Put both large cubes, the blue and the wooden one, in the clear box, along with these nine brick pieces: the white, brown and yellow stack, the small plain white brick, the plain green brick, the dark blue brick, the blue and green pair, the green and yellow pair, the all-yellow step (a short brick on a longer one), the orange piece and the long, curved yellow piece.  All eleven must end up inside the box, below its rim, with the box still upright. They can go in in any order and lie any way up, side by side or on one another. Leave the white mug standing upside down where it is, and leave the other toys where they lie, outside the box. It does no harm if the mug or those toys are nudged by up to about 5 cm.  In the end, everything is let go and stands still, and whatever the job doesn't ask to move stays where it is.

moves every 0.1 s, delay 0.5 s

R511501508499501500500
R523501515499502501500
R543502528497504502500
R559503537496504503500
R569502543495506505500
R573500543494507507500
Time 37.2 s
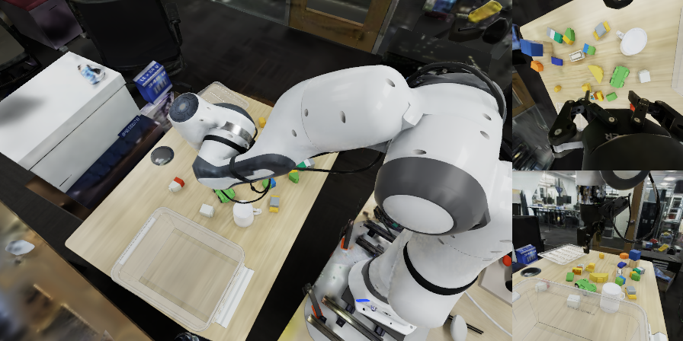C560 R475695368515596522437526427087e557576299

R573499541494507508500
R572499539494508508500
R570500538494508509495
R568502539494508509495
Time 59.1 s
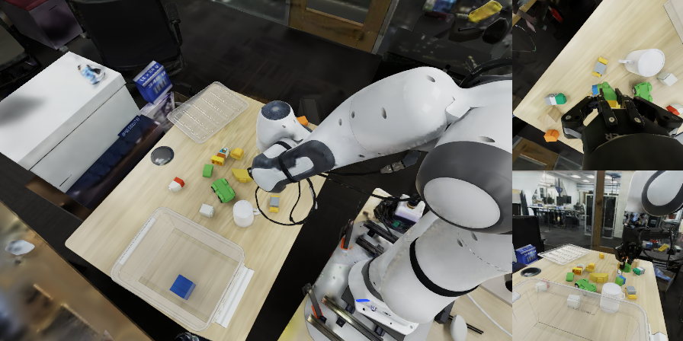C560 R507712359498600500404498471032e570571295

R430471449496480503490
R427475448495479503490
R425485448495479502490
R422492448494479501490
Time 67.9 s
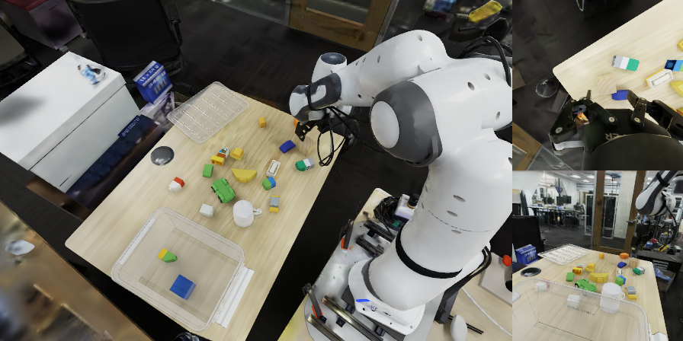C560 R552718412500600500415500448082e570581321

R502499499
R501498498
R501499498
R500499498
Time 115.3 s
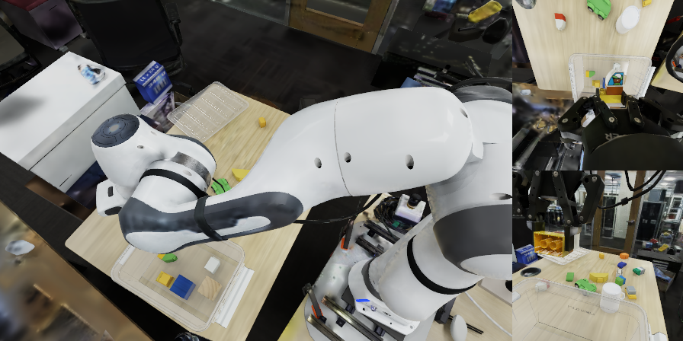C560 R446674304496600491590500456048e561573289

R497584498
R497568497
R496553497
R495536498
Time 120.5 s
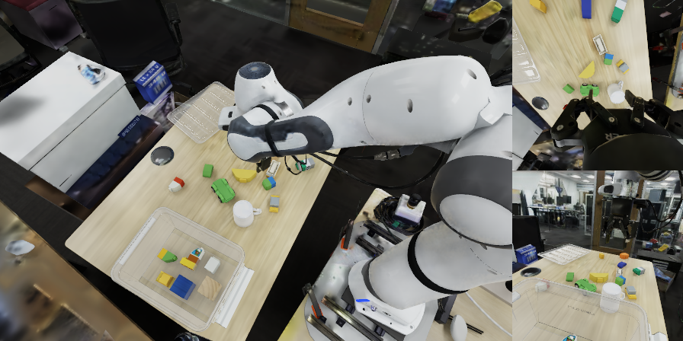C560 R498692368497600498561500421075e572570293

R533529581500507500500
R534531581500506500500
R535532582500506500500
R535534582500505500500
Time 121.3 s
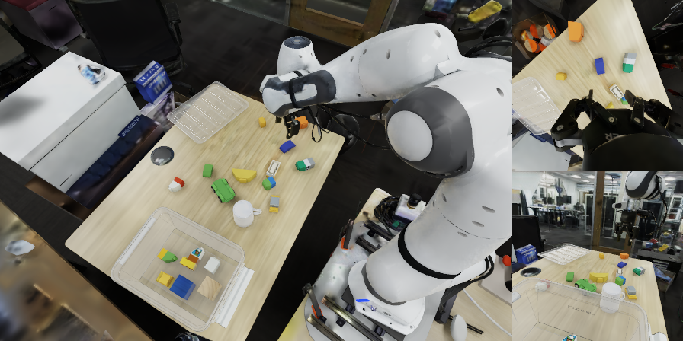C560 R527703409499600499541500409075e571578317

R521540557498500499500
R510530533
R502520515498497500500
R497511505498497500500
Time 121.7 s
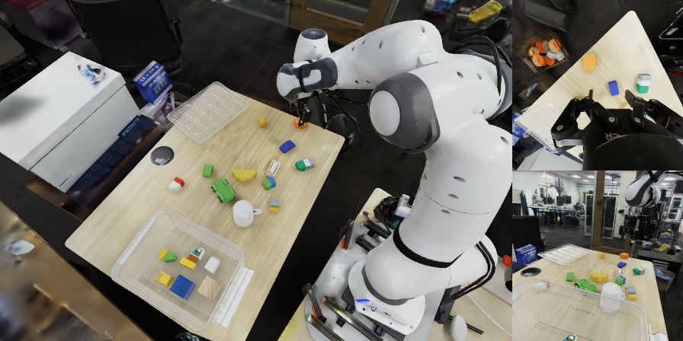C560 R541711430500600501532501405075e573587331

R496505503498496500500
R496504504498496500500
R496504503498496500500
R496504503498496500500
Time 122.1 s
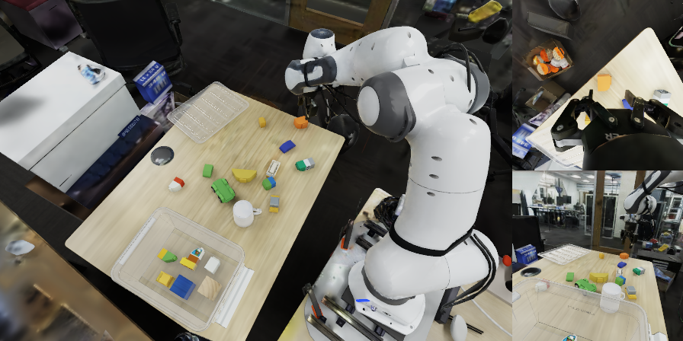C560 R550720444500600502528501404075e574597341

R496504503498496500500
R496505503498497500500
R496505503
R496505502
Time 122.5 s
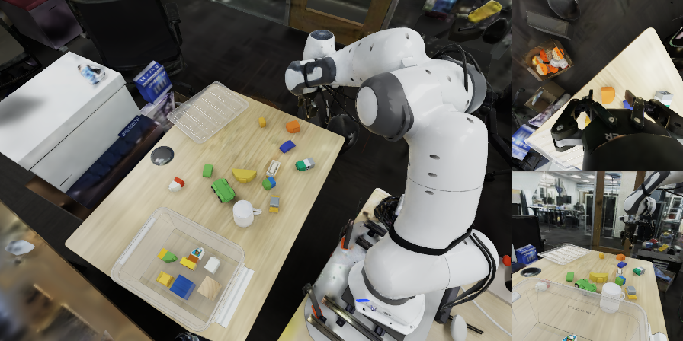C560 R550721444500600501528501404075e574598342

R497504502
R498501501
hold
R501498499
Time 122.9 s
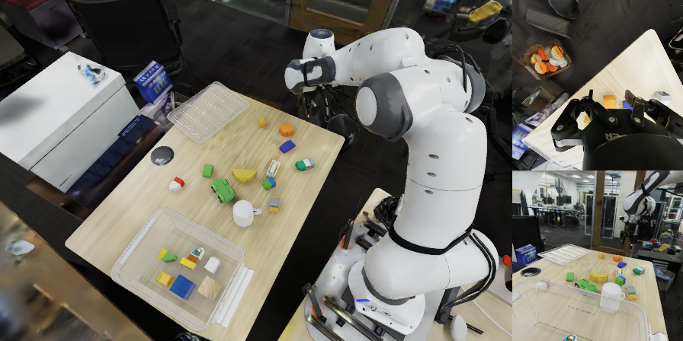C560 R550721444500600500531500405075e574598343

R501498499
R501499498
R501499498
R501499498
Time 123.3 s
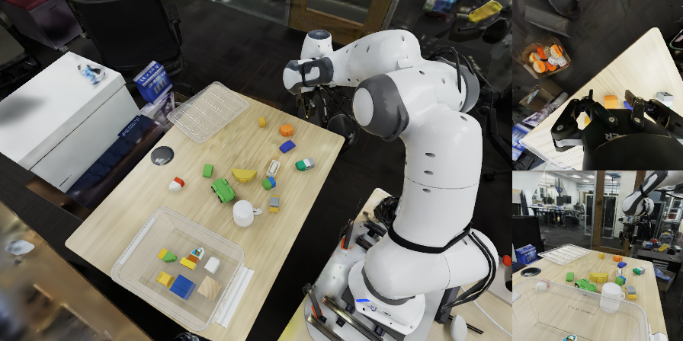C560 R549722445500600499532499405075e573600344

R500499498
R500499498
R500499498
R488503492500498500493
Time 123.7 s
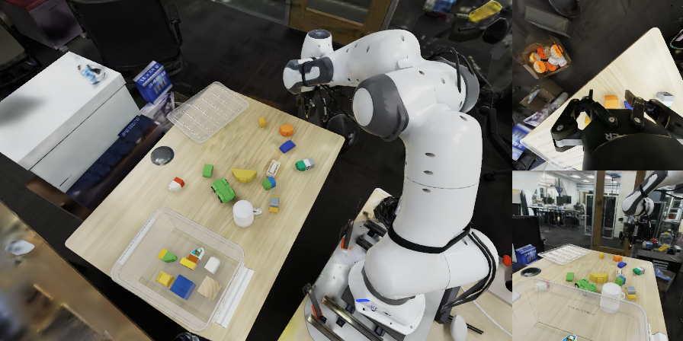C560 R549722445500600499532499405075e573600344

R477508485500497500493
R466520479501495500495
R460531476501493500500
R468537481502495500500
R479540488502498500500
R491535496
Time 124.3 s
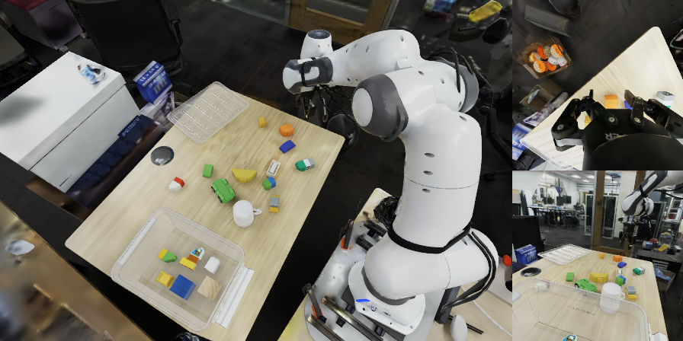C560 R547723445500600499532499405070e572600344

R498529502503502500500
R502518501504502500500
R503510497504502500500
R503505498503502500500
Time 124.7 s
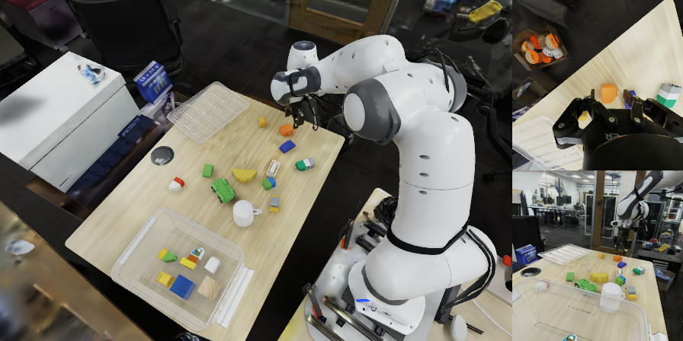C560 R536729437500600497539497408068e568601344

R502502499503502500500
R502500500503502500500
R502500501503502500500
R502500501503502500500
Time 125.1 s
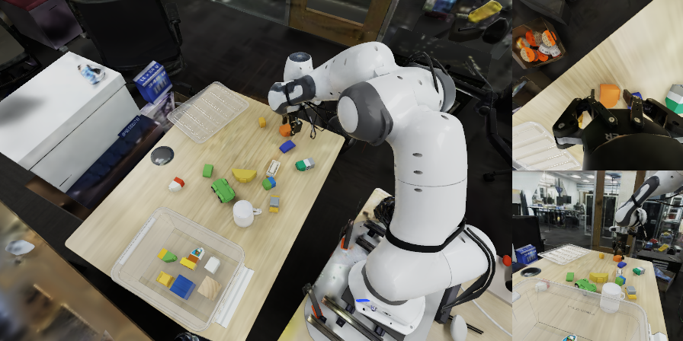C560 R535737436500600497540497408068e567604345

R502500501503502500500
R502500500503501500500
hold
R500498498
R500497499
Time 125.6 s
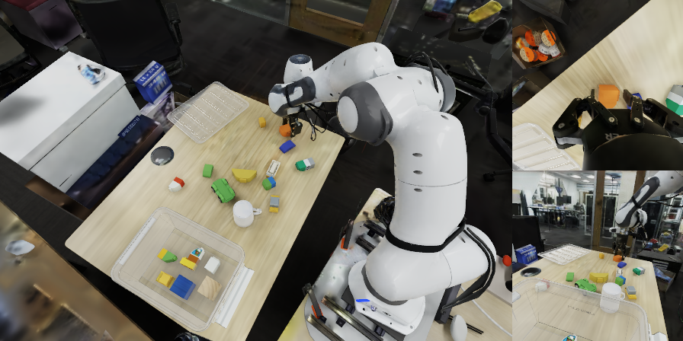C560 R535738435500600497540497408068e567604345

R499498499
R500499500
hold
hold
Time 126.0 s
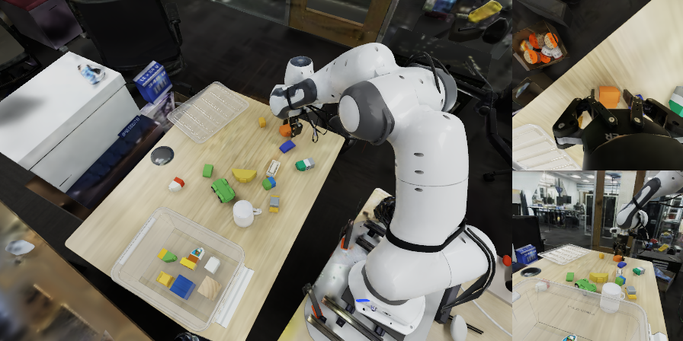C560 R536739435500600500539500408068e567604345

hold
R500501501500500499460
R500501501500500500460
R499501501500500500460
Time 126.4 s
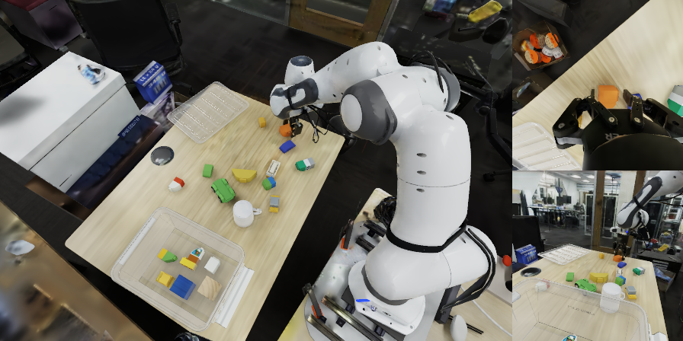C560 R536738435500600500539500408068e568603345

R499501501500500500460
R499501501500500500460
R499502501500500500460
R499501501500500500460
R499501501500500500460
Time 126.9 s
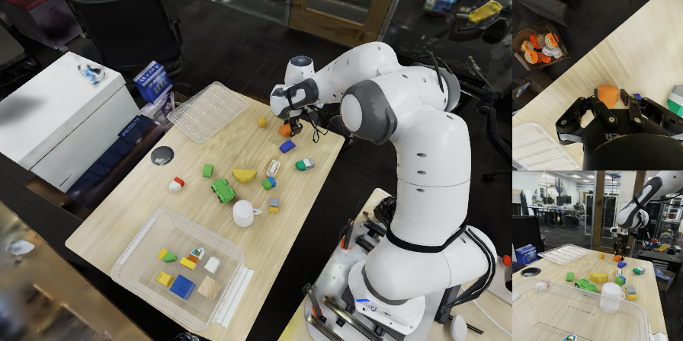C560 R536738435500600500539500408051e568603345

hold
hold
hold
hold
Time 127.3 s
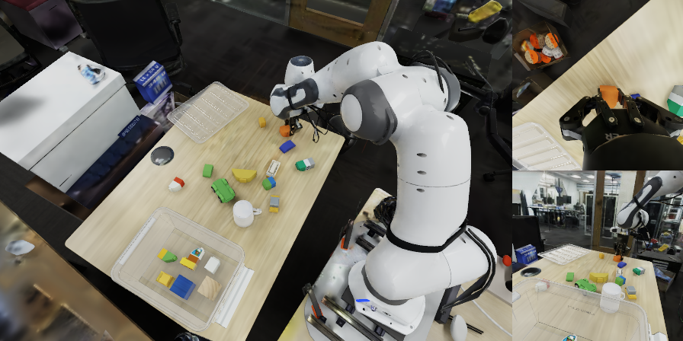C560 R536738435500600500539500408039e568603345

R497488492
R496475484
R487457466499498500490
R481441450499497499490
R476434433499495499490
R475432422498494498490
R476437414498493498490
R478442412498492498490
R479448411499491498490
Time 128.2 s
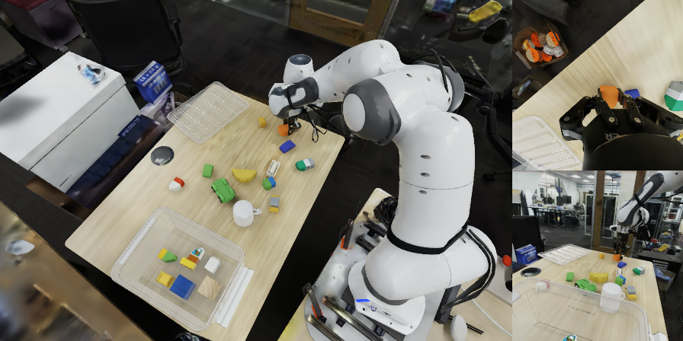C560 R533733433499600501539501408039e568599341

R479452412499491498490
R478456412498490499490
R477458412498490499490
R476462412498490500490
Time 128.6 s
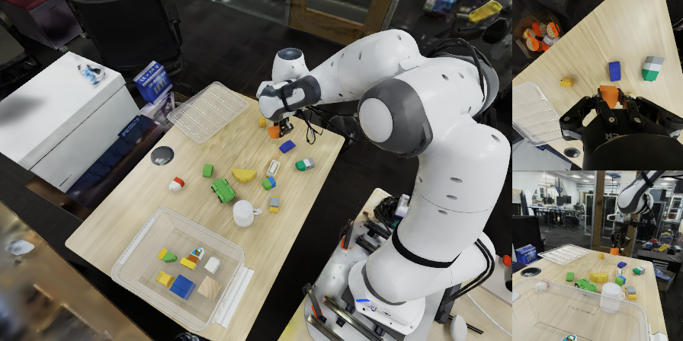C560 R521716415499600501546501411039e568586327

R475465412499489500490
R474469412499489500490
R474472413499489499490
R473475413499489499490
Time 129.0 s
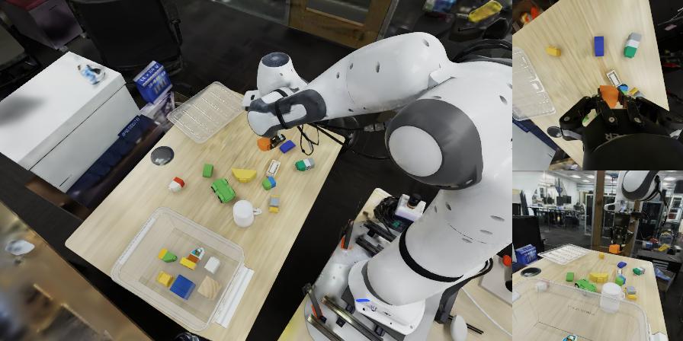C560 R510703392500600501556501417039e569576309

R473478414499489499490
R472482415499489500490
R472485416499490500490
R471489417498490500490
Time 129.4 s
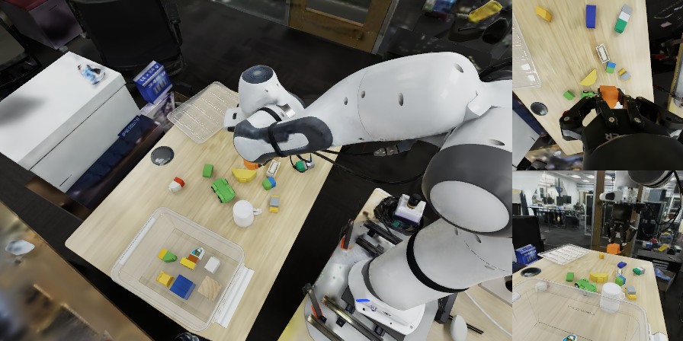C560 R499695367500600501566501425039e571571293

R471492417498490499490
R468497418498491499490
R466500419498491499490
R460510426498492499490
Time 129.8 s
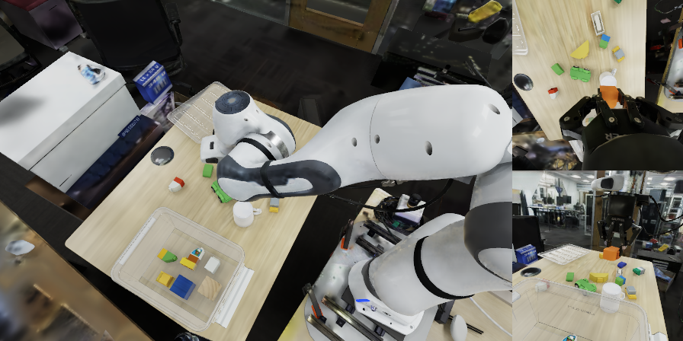C560 R487690342500600502575501434039e574569282

R454520433498492500490
R462545458498493500490
R472566479497494500490
R484579496496496499490
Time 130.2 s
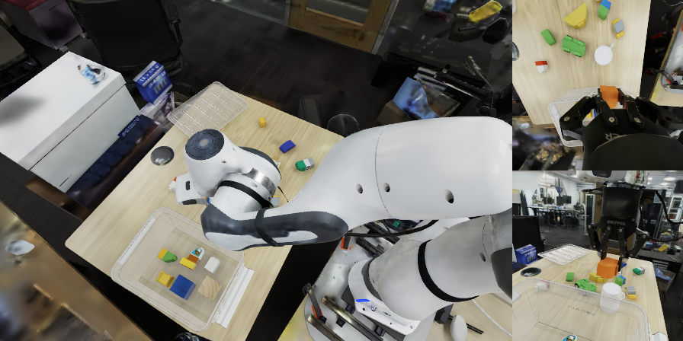C560 R476689318500600502582501443039e574569277

R491583504496497499490
R494571504497499499490
R495557503
R494538500
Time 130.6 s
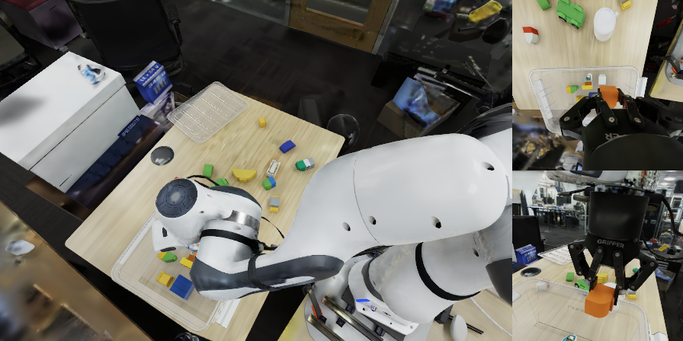C560 R467695298500600503587502450039e568570280

R493525500
R496512500
R500504500
R500500501501500501516
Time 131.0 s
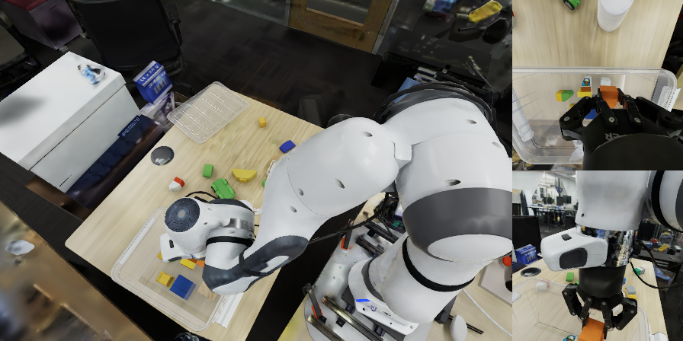C560 R466718299501600501588500453039e554576293

R500499502501500501516
R501499502501500501516
R501499503501500501511
R501499503
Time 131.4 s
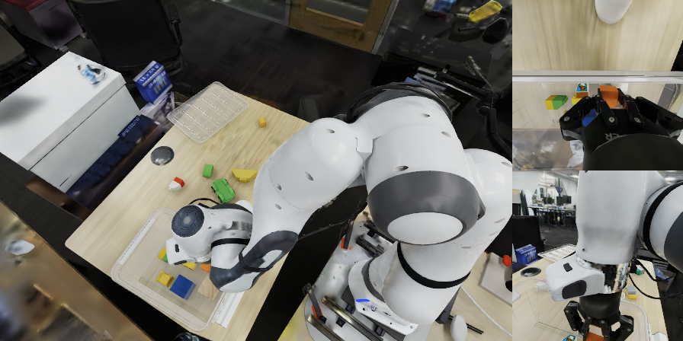C560 R466727298501600499588499453039e548580298

R501499503
R501499503
R501498502
R501498501
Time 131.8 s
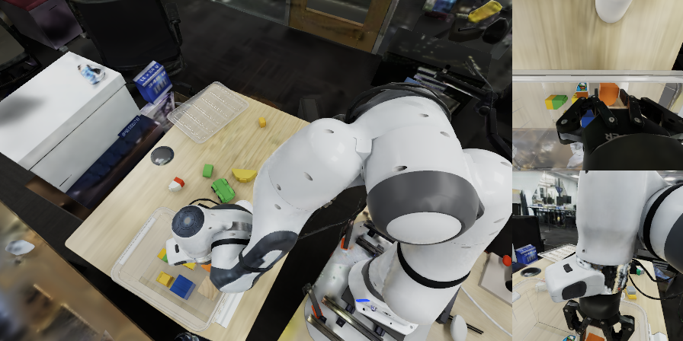C560 R466727298501600499588499453054e548580298

R501498501
R501498501
R501498501
R501498500
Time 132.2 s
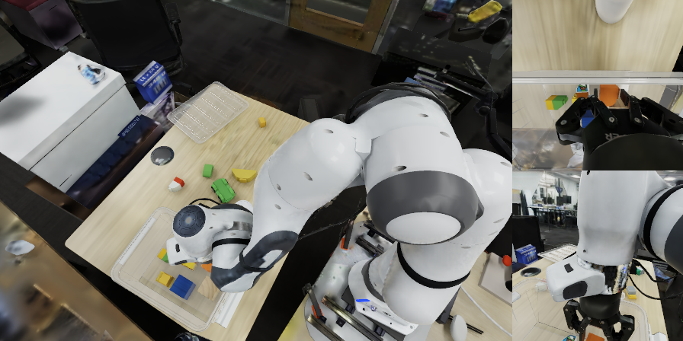C560 R466727298500600500588499453056e548580298

hold
hold
hold
hold
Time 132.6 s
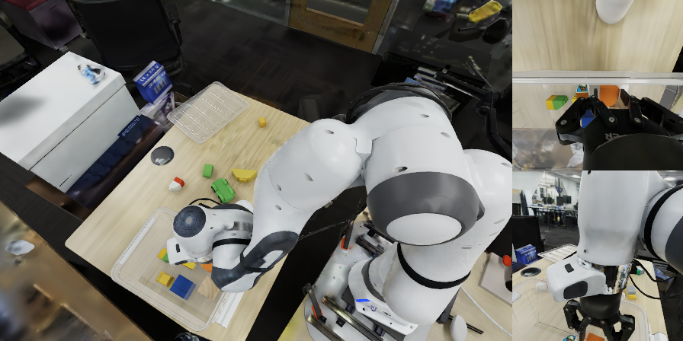C560 R466727298500600500588500453056e548580298

hold
R503486499
R506471499
R507446500499501499500
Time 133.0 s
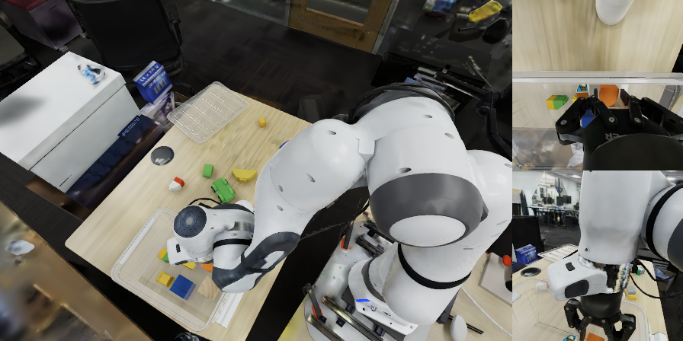C560 R466726298500600500588500453056e549579297

R510426502499502498500
R516418513500504498500
R521419521500506499500
R532438539500508499506
R542458553499510498506
R550481565498512498506
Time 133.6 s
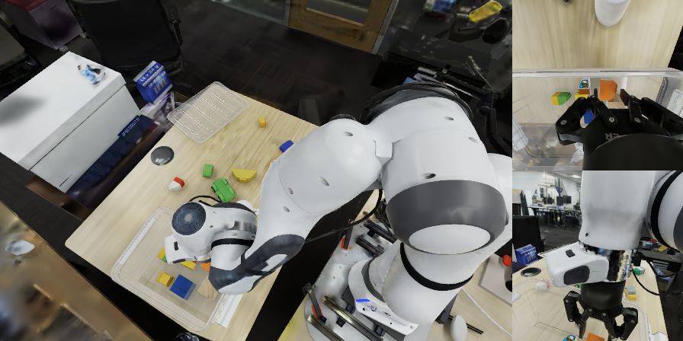C560 R466719298499600500587501451056e554576293

R551496569497513498500
R548508569496514499500
R543515568496514499500
R537522569496514500500
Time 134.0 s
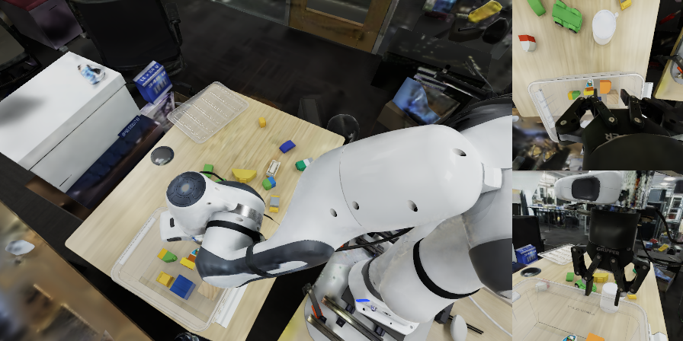C560 R470696306499600502582502444059e569570281

R531528572497514501500
R530538571497512500500
R531546570497512500500
R531554566497510500500
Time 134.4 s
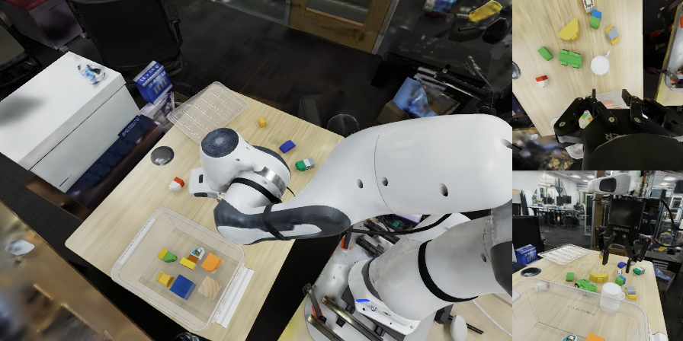C560 R485694329500600503572502431063e576569278

R529558564497509500500
R521556552498506500500
R512553541498504500500
R505538523
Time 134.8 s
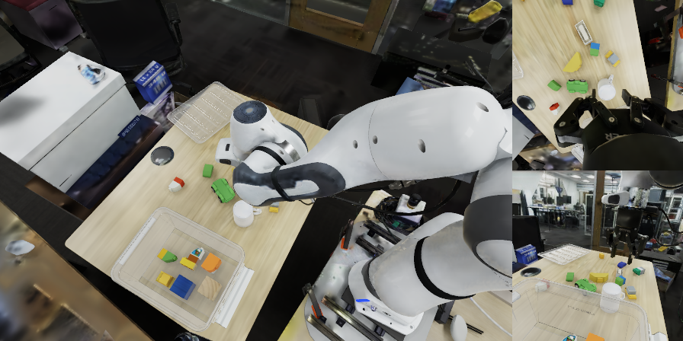C560 R498700350500600502558502419063e574569285

R501524509
R498512504
R497506503
R497504504
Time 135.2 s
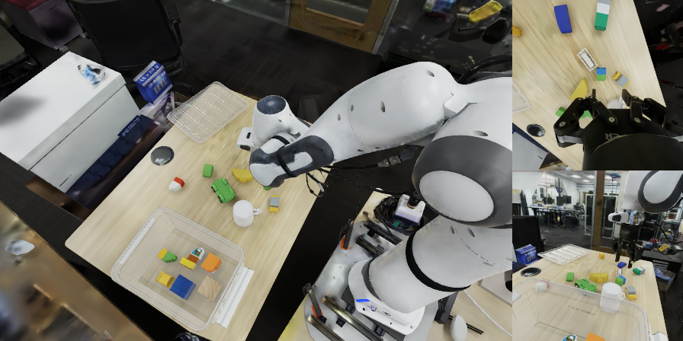C560 R510714367501600502548501412063e569572299

R497504504
R497504504
R497504504
R497504504
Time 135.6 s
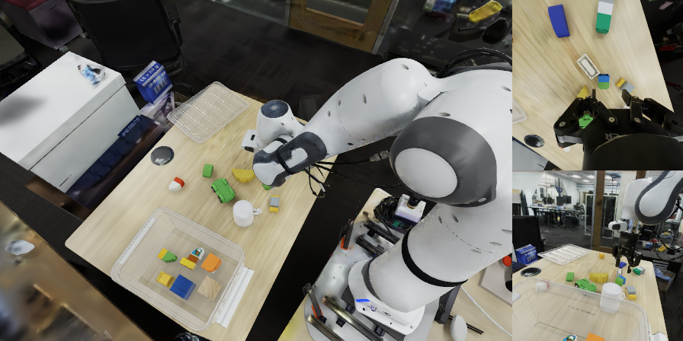C560 R512720369501600501547501412063e567575305

R497504503
R498504503
R499504502
R500502501
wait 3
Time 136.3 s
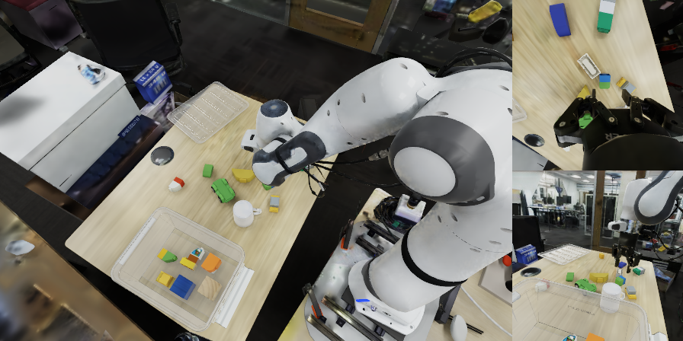C560 R511721370500600501547501412063e566575306

hold
hold
hold
hold
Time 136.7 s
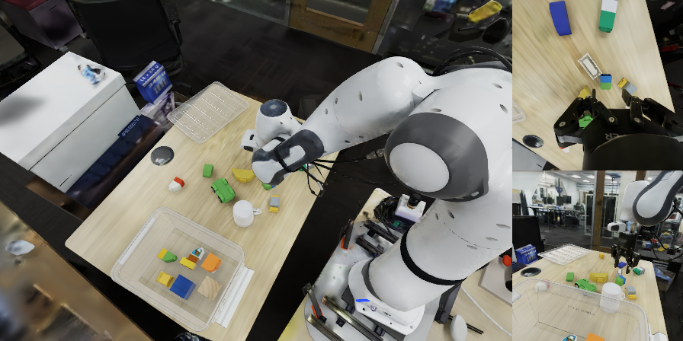C560 R511722370500600500548500412063e566576308

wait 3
R498514503
R494530507
R494541508
R495549507
R495544506
R495536505
R497523501
R500513497
R500507497
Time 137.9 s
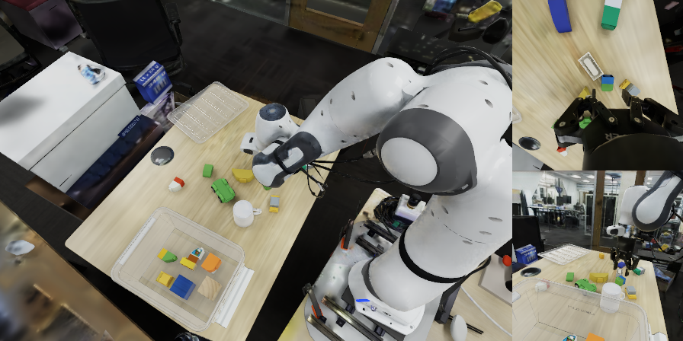C560 R510727371500600501550500413063e564578311

R500504497
R500504498
R500504498
R501504498
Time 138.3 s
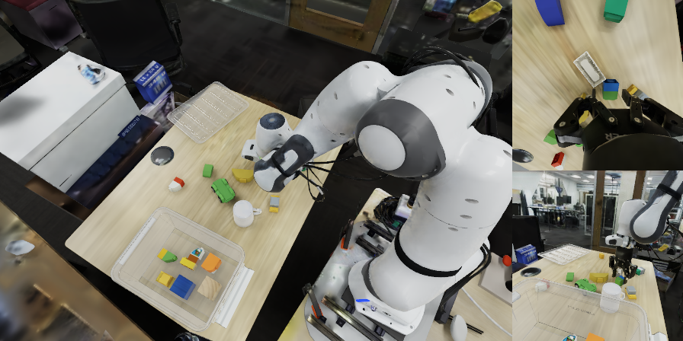C560 R511736371500600499550499413063e561582318

R501504498
R501504497
R500503497
R500502499
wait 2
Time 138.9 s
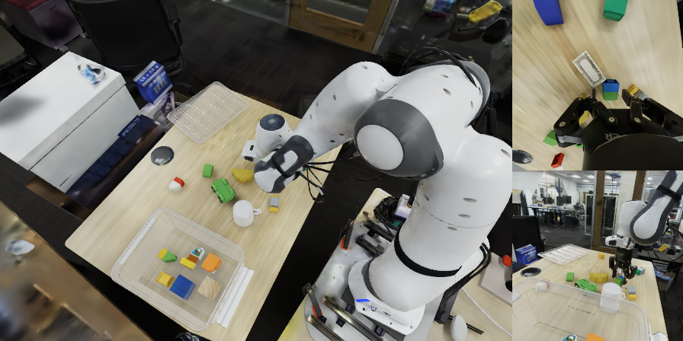C560 R511737371500600500549500413063e560583319

hold
hold
hold
R500500500500500500460
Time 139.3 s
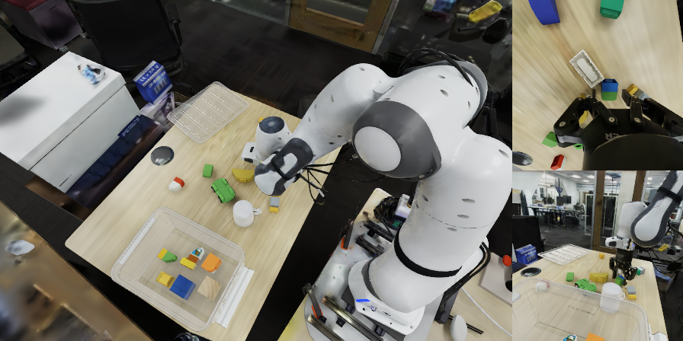C560 R511738370500600500548500412063e559583318

R500500500500500500460
R500500500500500500460
R500500500500500500460
R500500500499500500460
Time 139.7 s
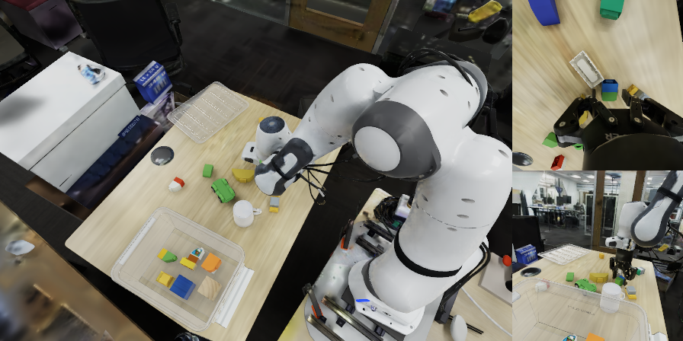C560 R511738370500600500548500412063e559583318

R500500500499500500467
R500500500499500500467
R500500500499500500467
hold
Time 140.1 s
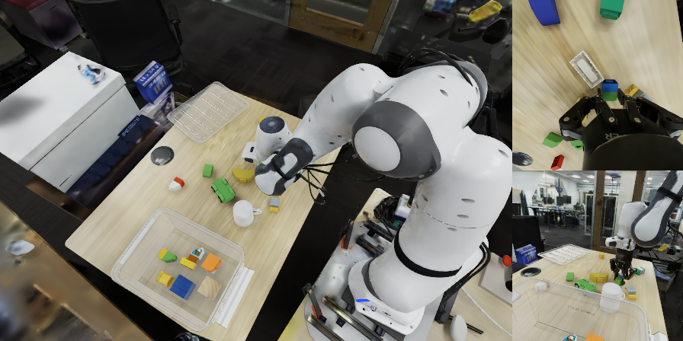C560 R511738370501600500548500412037e559583318

hold
hold
hold
R500486496
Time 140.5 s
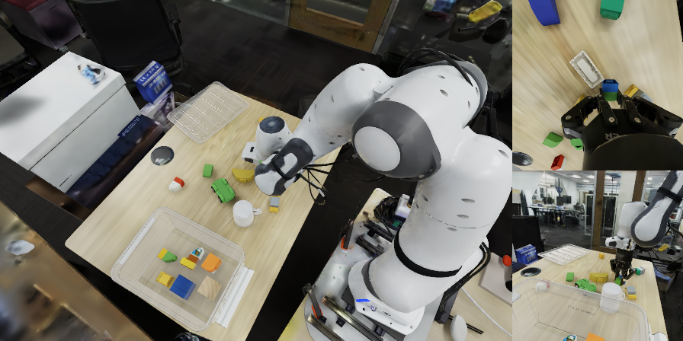C560 R511738370500600500548500412032e559583318

R500471493
R492448485500497500490
R484428479501495500490
R473419468502493500490
R467419459502491500490
R461427451502490501490
R457436447502489501490
